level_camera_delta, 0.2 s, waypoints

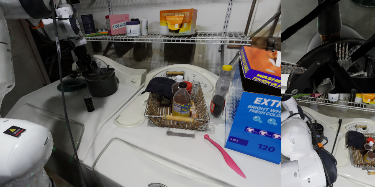R -342 328 860, 12 99 5, 13 -6 99, 38. Camera 463, -3 51 86, 100 6 0

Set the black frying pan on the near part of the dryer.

R499466499498486497499
